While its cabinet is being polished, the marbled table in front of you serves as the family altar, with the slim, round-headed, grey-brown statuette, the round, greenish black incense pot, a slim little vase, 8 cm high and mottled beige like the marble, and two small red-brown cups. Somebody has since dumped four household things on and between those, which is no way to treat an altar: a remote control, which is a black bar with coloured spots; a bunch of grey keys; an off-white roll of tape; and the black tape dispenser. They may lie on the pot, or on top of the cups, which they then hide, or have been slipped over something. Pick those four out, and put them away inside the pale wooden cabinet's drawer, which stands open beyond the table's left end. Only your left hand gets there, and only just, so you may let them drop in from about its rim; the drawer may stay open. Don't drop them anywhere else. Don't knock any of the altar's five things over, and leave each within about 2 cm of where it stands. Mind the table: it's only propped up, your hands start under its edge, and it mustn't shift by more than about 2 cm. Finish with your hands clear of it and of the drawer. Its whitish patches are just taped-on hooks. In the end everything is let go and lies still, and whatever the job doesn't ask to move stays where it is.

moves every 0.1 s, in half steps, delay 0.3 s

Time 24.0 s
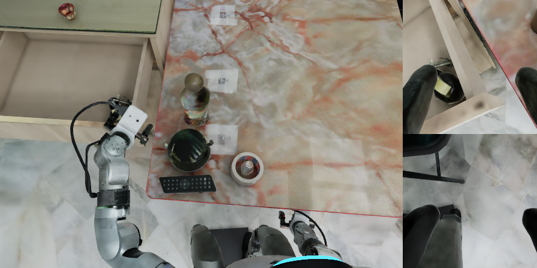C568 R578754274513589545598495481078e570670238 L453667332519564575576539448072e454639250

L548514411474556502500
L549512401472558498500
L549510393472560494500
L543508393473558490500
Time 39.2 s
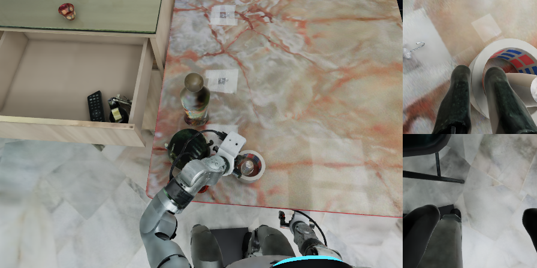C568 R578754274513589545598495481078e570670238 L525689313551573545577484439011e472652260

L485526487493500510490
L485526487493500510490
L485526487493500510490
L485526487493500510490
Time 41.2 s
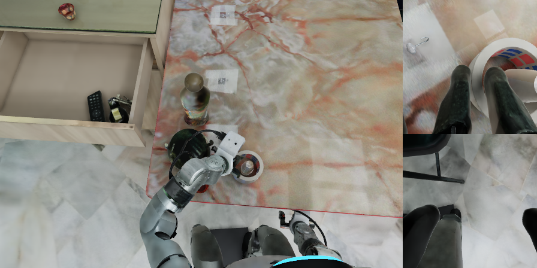C568 R578754274513589545598495481078e570670238 L522689312547576544579485440011e472652261

L498502494
L498502494
L498502494
L498502494
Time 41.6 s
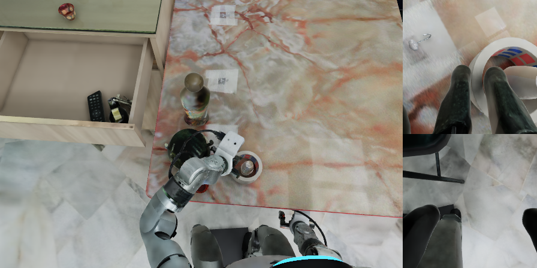C568 R578754274513589545598495481078e570670238 L522689312547577544579486440011e472652261

L500502496
L502504494
L502504496
L502504496
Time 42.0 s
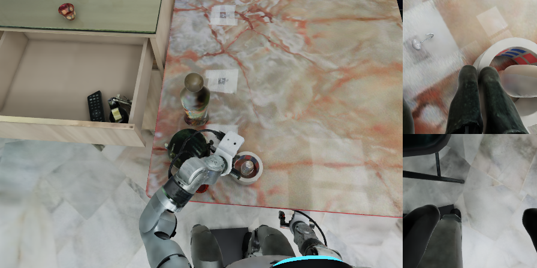C568 R578754274513589545598495481078e570670238 L521688312546577544579487440000e472651261

L502504496
L502504496
L500504498
L502502498
L502502498
L504498496
L506492498
L508492499500500498514
L510492499500500498512
L510494501502500496520
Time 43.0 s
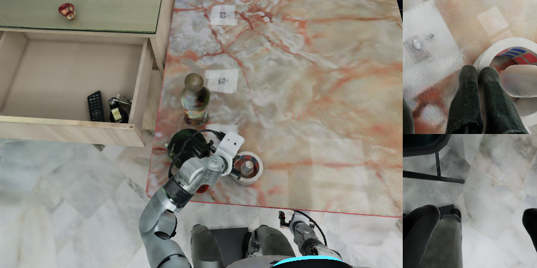C568 R578754274513589545598495481078e570670238 L522688312545577544579488441000e472651261

L508498501500500496512
L506502504502500496506
L505502510
L503506514506498496500
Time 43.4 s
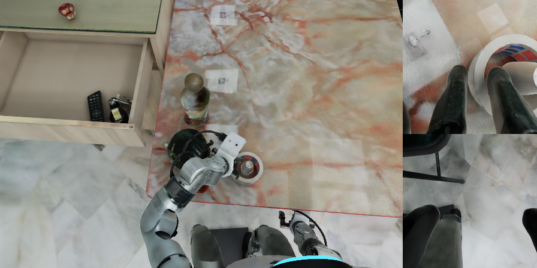C568 R578754274513589545598495481078e570670238 L522690310545579542579487440022e473652261

L501506516506496496500
L501506518506496498500
L499508518506496498500
L499502518506496498500
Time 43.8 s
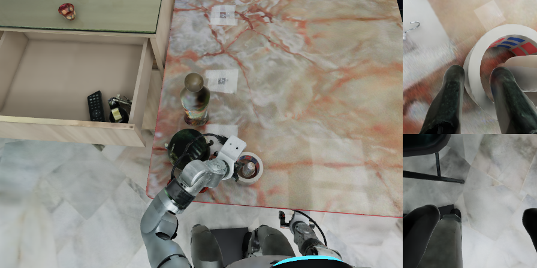C568 R578754274513589545598495481078e570670238 L523692309546579541578486439022e472653260

L497498516504496498500
L493498514
L495496512
L495496512
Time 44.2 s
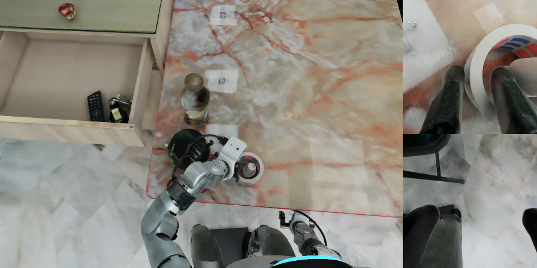C568 R578754274513589545598495481078e570670238 L524694309547578541578486439022e473653260

L493496514
L495496512
L497496510
L497494508
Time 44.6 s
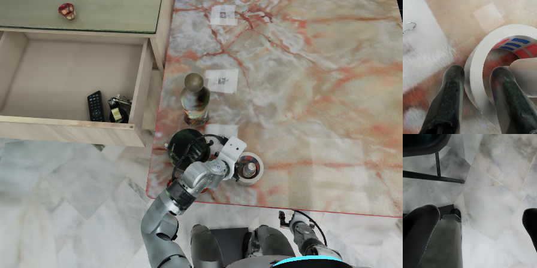C568 R578754274513589545598495481078e570670238 L524694309548578541578485439022e473653260

L498496506
L500496504
L500496502
hold
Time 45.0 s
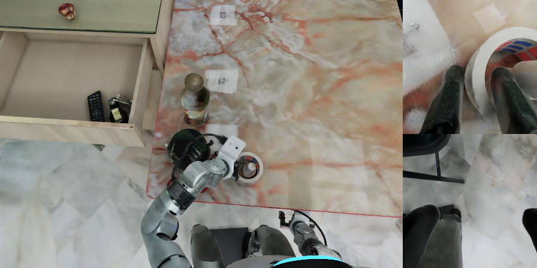C568 R578754274513589545598495481078e570670238 L523694310547578542578486439022e473653260

hold
hold
hold
L502498500500500500477
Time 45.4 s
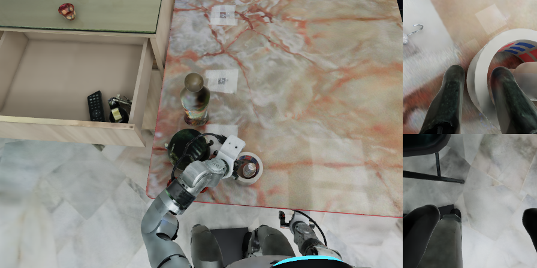C568 R578754274513589545598495481078e570670238 L523694311546578543579486440022e473653260

L502498500500500500477
L502500498500500500484
L502500498500500500484
L502500498500500500484
L504500496
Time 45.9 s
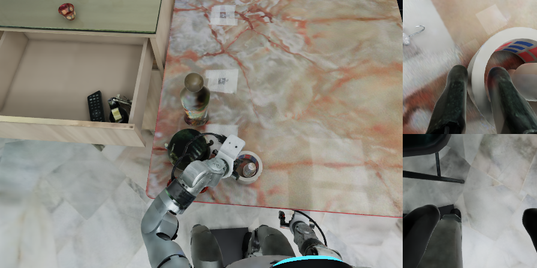C568 R578754274513589545598495481078e570670238 L523693311546578543579487440017e473653260

L502500496
L502500496
L504500496
hold
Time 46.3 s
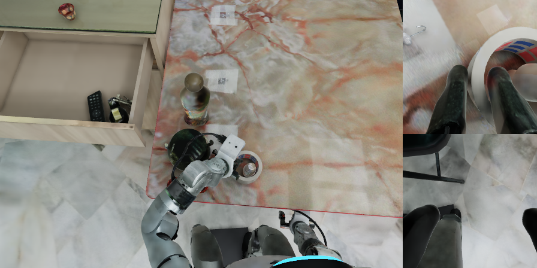C568 R578754274513589545598495481078e570670238 L523693311545578544579487440016e473653260

hold
L502498494
L503494488
L503488488
L503482492
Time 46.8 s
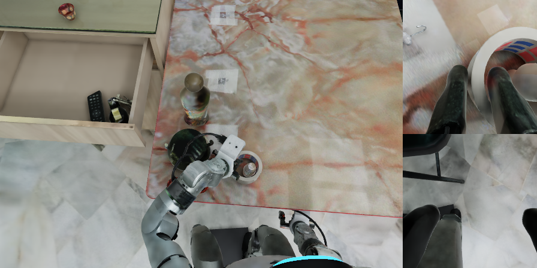C568 R578754274513589545598495481078e570670238 L523693311545578544579487441016e473653260

L502472498
L502468498
L504458500
L506452500
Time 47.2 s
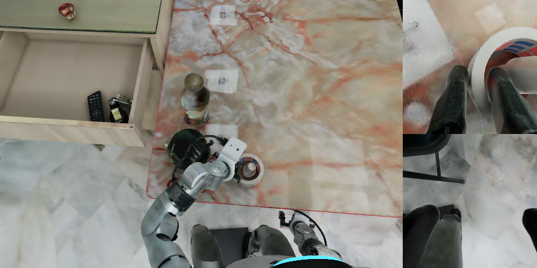C568 R578754274513589545598495481078e570670238 L523691308546578543579486440016e473653260

L508442499
L508436499
L508434497
L506438496
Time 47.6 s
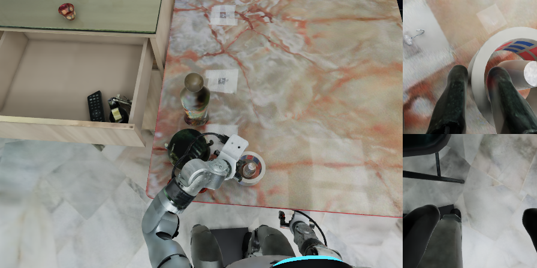C568 R578754274513589545598495481078e570670238 L524683308545578543579487440016e473651262

L502450502500500496490
L495460508
L474466526505494490490
L461464540509492487490e466476494
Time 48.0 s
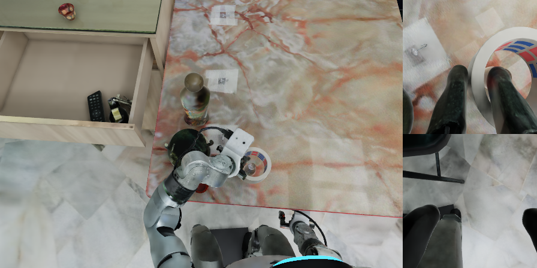C568 R578754274513589545598495481078e570670238 L525673308547577544578488438016e474648264

L424452559515482483490e447474480
L395438569521476481490
L379428564521470481490
L368426559521466483490
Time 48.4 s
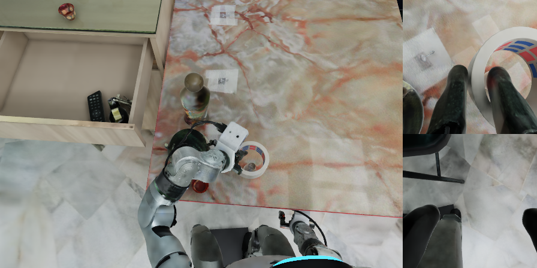C568 R578754274513589545598495481078e570670238 L516666314550571550580484442016e468643263

L360428553519460483490
L350434552519456485490
L350444552517452487490
L346454554517448489490
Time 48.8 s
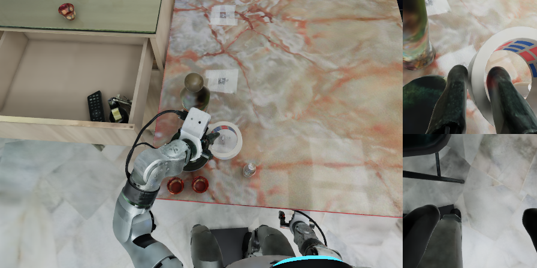C568 R578754274513589545598495481078e570670238 L494655322545561566588483456016e459638257

L342476560517442489490
L335492563517436491490
L333508563514430493490
L334518561514426495490
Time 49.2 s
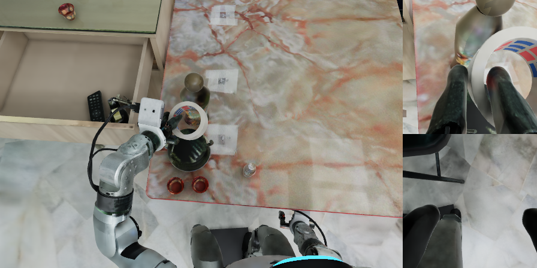C568 R578754274513589545598495481078e570670238 L473650329530553579595480478016e455636253

L340522552514424497490
L343524540512424499490
L352528522510424499490
L359528511510424499490
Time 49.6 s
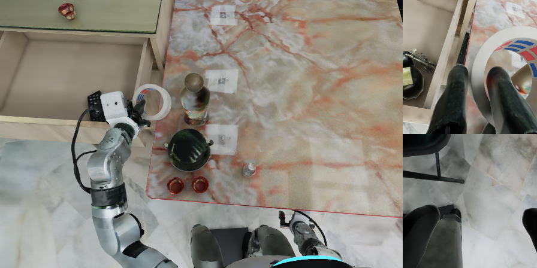C568 R578754274513589545598495481078e570670238 L445654341493545589594474520016e458637256

L380526494510430501490
L395520481508436503490
L423510479506454504490
L445502482504468506490
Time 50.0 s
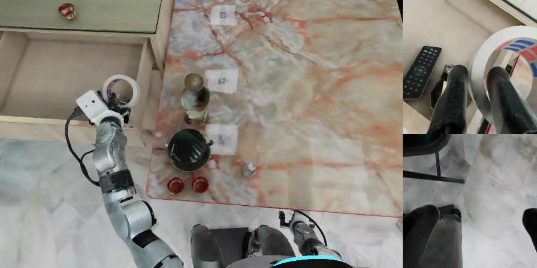C568 R578754274513589545598495481078e570670238 L427659344463542583580469552016e463636262

L465500486499482508490
L481496491497492508490
L488490495499498508533
L492488499499500508533
